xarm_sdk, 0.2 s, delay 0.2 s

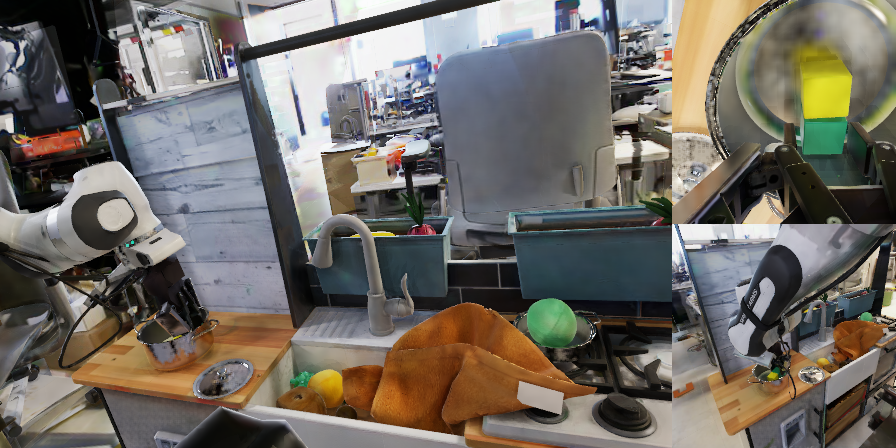R 695 208 32, 9 -19 -98, 90 44 0, 43. Camera 171 -366 420, 86 41 -30, 37 -91 -18
arm.set_servo_cartesian([694.8, 207.7, 32.2, -179.7, 12.4, 116.2])
arm.set_gripper_position(416)

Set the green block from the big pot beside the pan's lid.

arm.set_servo_cartesian([695.3, 208.5, 33.1, -179.6, 12.0, 116.3])
arm.set_gripper_position(29)
